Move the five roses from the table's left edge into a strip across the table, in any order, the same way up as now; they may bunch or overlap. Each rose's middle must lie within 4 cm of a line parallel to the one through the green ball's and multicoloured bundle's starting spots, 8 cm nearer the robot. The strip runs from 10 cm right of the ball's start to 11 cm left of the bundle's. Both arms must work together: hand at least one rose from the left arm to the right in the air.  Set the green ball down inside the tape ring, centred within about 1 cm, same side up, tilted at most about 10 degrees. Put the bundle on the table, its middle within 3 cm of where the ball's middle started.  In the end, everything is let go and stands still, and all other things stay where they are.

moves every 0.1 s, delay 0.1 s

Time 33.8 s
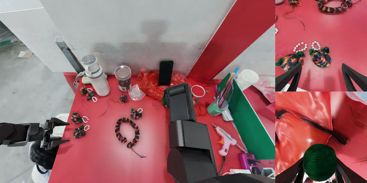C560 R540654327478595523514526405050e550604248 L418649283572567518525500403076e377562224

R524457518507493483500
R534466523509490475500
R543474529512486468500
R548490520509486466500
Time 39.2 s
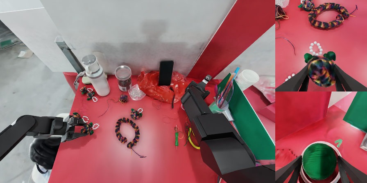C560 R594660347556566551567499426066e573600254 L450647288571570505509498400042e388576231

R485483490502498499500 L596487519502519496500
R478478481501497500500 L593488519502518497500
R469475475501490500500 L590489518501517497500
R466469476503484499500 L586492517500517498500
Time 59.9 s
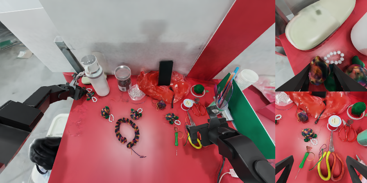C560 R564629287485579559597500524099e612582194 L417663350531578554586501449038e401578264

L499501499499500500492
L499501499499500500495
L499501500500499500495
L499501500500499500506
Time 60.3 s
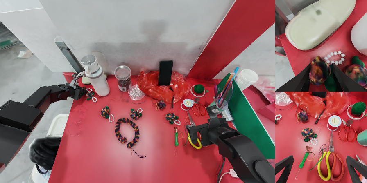C560 R564629287485579559597500524099e612582194 L417663350531578554586501449037e401578264

L499501499
L499498494500500500507
L497494490
L497486477
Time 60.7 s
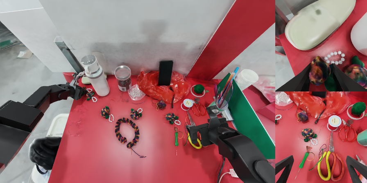C560 R564629287485579559597500524099e612582193 L418662349532579553586500448037e399578260

L492479466
L501474455502503500500
L514471452503506500500
L539476453503510499500
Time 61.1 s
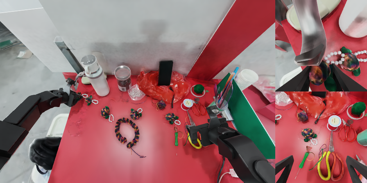C560 R564629287485579559597500524099e612582194 L416655332531580551585501448037e393579243

L555481456502512498500
L574486460502514498500
L584491460502516498500
L597495458502518497500
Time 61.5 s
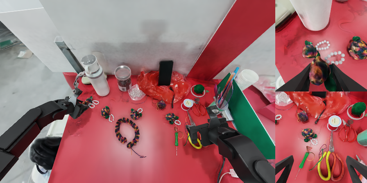C560 R564629287485579559597500524099e612581194 L438651316538580547576502435037e392581230

L599497456501518497500
L596496463500518496500
L594495471500517496500
L592495483501516497500e544529513
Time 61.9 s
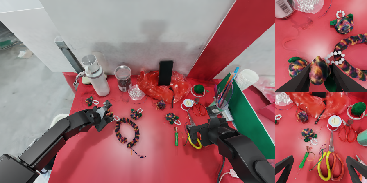C560 R564629287485579559597500524099e612581194 L474653300548581534558501418037e404590230

L593491495502516497500e549529524
L590489505502515497500
L584494505501515498500
L571500504500513499500
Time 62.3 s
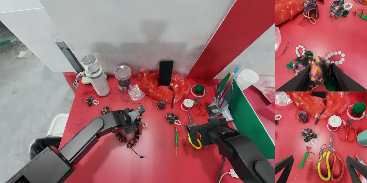C560 R564629287485579559597500524099e612581194 L510651298557579523538500407037e422599239

L561502505500511500500
L541507508500508500500
L528511509500505500500
L511518507
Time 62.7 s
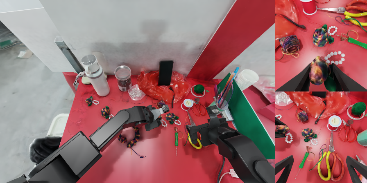C560 R564629287485579559597500524099e612581194 L529652300560578516526500403037e436602249

L504521503
L501520500
L501518501
L501511503
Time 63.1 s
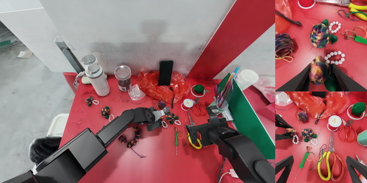C560 R564629287485579559597500524099e612581194 L530661300560579515525500403037e439602251

L502506503
L503501503501501500522
L503499502501501500522
L501499503501500500513
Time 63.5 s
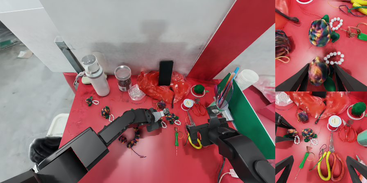C560 R564629287485579559597500524099e612581194 L530663300560579514524499403056e440602252

L501499503
L501499503
L501499503
L501499503
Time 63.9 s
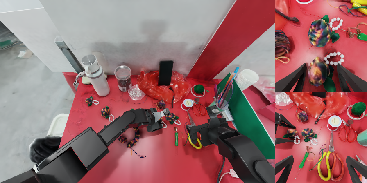C560 R564629287485579559597500524099e612581194 L530663300559579515525500403057e440602252

L501499502
L501499502
L499496500
L497493499
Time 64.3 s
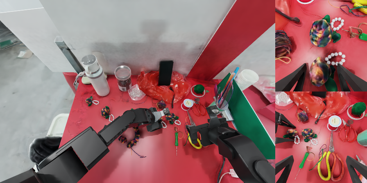C560 R564629287485579559597500524099e612581194 L530663300559579515525500403058e439602253

L491484498
L486476497
L470473499500498499500
L459475496
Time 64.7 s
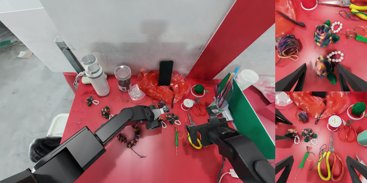C560 R564629287485579559597500524099e612581194 L526654302559579515524501403058e433600251

L443482498500496501500
L431486504500495502500e452488477
L419492506499494502500
L413495509499492502500
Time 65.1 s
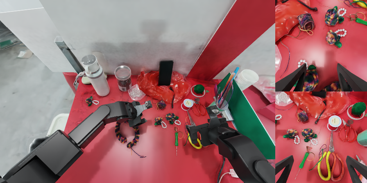C560 R564629287485579559597500524099e612581194 L501648304557580518529501404058e417595246

L409497508499493504500
L409498508498493504500
L410497508498493503500
L407500509498493505500
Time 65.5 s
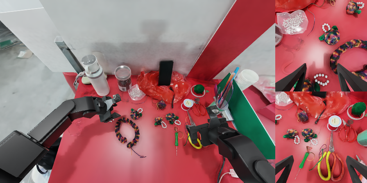C560 R564629287485579559597500524099e612581194 L467644310553582522537501407058e397584242

L404502509497492505500
L406500511497492504500
L414498512498493505500
L422495515499493505500
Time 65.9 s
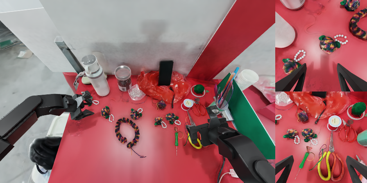C560 R564629287485579559597500524099e612581194 L433645313547585523544500410058e385572241

L444499512499494503500
L459504509499495503500
L480507506
L493508505
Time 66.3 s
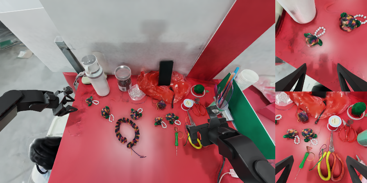C560 R564629287485579559597500524099e612581194 L417646318543587525549501413058e382567243

L501509502
L507511501
L506508500
L503505501
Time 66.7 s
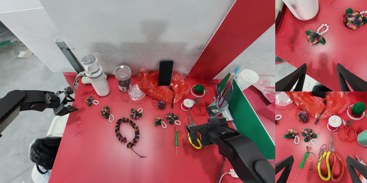C560 R564629287485579559597500524099e612581194 L418649318543587525549501413058e383568245

L501502501
hold
hold
hold
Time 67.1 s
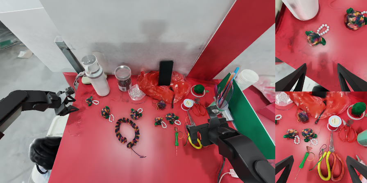C560 R564629287485579559597500524099e612581194 L418650319543587525549501413058e384569244

hold
L503499500501496498500
L504498501502491497500
L510495499504479494500
L516495494506469491500
L523494490509466490500
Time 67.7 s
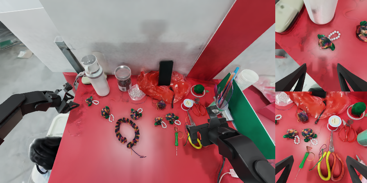C560 R564629287485579559597500524099e612581194 L418647323536582544574503433058e387574236

L526490494511464490500
L527488499512468491500
L525491501512471493500
L515498502507481496500
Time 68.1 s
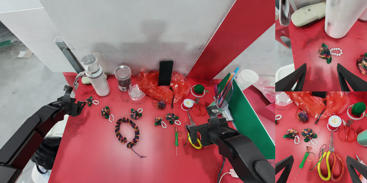C560 R564629287485579559597500524099e612581194 L425645324513570570598502479058e398586220

L510505500503493497500
L497508501501497501500
L495511501
L497510502
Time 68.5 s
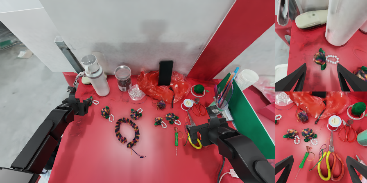C560 R564629287485579559597500524099e612581194 L428647324511568573599500486058e405592217

L499505503
L500502501
hold
hold
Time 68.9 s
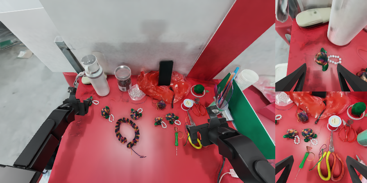C560 R564629287485579559597500524099e612581194 L428648325510568573599500486058e406592219

hold
L500504501
L500507503
L502516508
L502521512
L502526513
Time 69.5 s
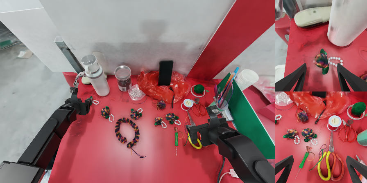C560 R564629287485579559597500524099e612581194 L429653328510567574599500486058e407593222

L500527512
L499522508498500500495
L499515504498500500495
L497508500499500501492
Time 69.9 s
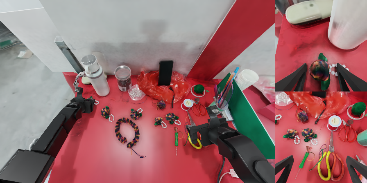C560 R564629287485579559597500524099e612581194 L429661332510568573599500486053e410595228

L499503500500500501492
L500500500500500500492
L501500500500500500492
L500500500500500500492
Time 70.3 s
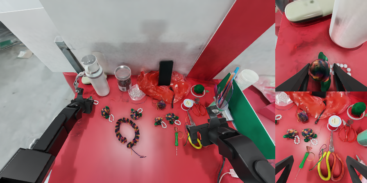C560 R564629287485579559597500524099e612581194 L429661332510568573599501486040e410595229

L501500500500500499492
L500500501500500500492
L500500500500500500492
L500500500500500500492
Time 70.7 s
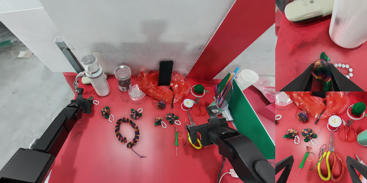C560 R564629287485579559597500524099e612581194 L429661332510568573599501486029e410595229

L500500500500500500492
L500500500500500500495
L500497498500500500495
L499494495500500500508
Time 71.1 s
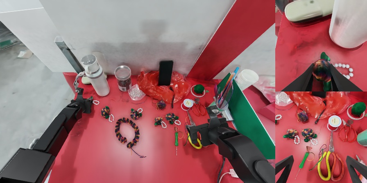C560 R564629287485579559597500524099e612581193 L429661332510568572599501485028e410595228

L499486487
L498480478500501500500
L507478471500506500500
L515476472501511501500
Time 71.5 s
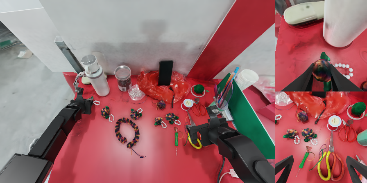C560 R564629287485579559597500524099e612581194 L432655326513569572598500482028e408594224

L540480479501521500500
L559488480500528500500
L571496483500532501500
L576497489501534501500
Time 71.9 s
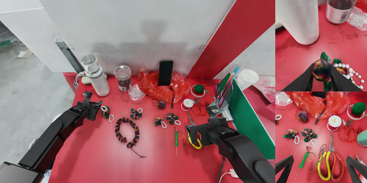C560 R564629287485579559597500524099e612581194 L455651317539569561585499447028e405592224

L576495497502535501500
L575497497501534501500
L576502493500534500500
L580504491500534500500
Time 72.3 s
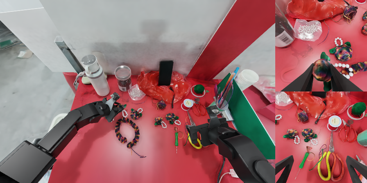C560 R564629287485579559597500524099e612581194 L488648313565567534546500411028e410592242

L572505494499531501500
L567504495499529501500
L548511497500521502500
L533516498499514501500
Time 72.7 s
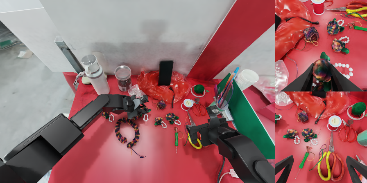C560 R564629287485579559597500524099e612581193 L517648311574567506506502400028e423593261

L513524496498507502500
L500527499499502503500
L496525499
L497523500
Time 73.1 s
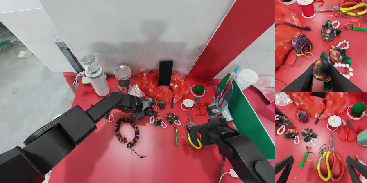C560 R564629287485579559597500524099e612581194 L520657309574567499499500400028e431592268

L499515501
L498510501
L498506501500500501522
L498503501500500501522
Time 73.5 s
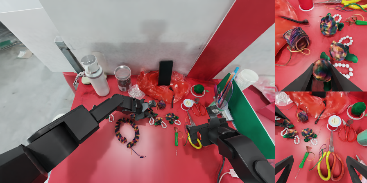C560 R564629287485579559597500524099e612581194 L520661309573568499499500400037e432592269

L499502501500500500512
hold
L498502501
hold
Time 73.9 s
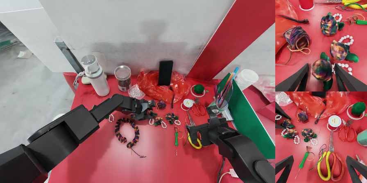C560 R564629287485579559597500524099e612581194 L520661309574568499499500400049e432592270

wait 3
L498498500
L496494500
L489484500
L484475500500498499500
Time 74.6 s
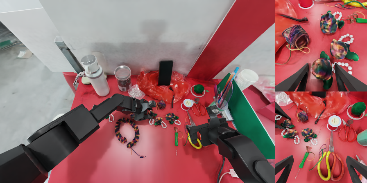C560 R564629287485579559597500524099e612581193 L520659309573569498497499400049e429592268

L464469496501493499500
L453466485500489499500
L438471471500484500500
L433470469501481499500
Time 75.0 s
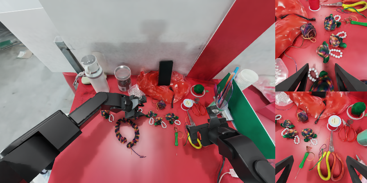C560 R564629287485579559597500524099e612581194 L502647308571570510514500401049e414590255

L432471466501480499540
L433473468501480500540e455479425
L436474467500480499537e460473428
L435475468500479500518
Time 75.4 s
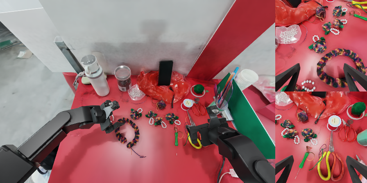C560 R564629287485579559597500524099e612581194 L474637298564570532544500410093e395583228

L441479471499483501507
L450481475500486501500
L470487484500492500500
L484492487499497500500
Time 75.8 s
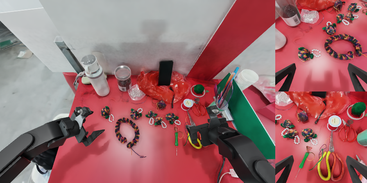C560 R564629287485579559597500525099e612581194 L454631289555571544562501422099e385572212

L494495495
L497497494
L498499495
L498499495
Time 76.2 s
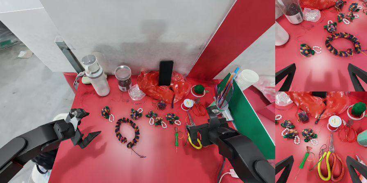C560 R564629287485579559597500524099e612581194 L453630289555570545563501422099e383569209

L497499495
L497499495
L498499497
hold
hold
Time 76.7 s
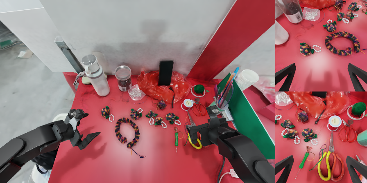C560 R564629287485579559597500524099e612581194 L453630288555571545563501422099e383569209

hold
hold
hold
hold
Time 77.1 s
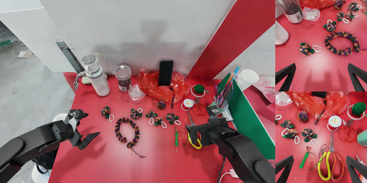C560 R564629287485579559597500524099e612581194 L453630288555571545563501422099e383568209

hold
hold
hold
hold
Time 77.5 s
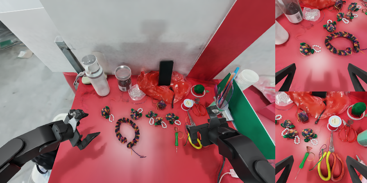C560 R564629287485579559597500524099e612581194 L453630288555571545563501422099e383568209

hold
hold
hold
hold
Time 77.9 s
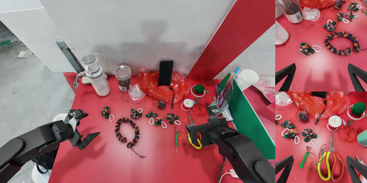C560 R564629287485579559597500524099e612581194 L453630288555571545563501422099e383568209

done
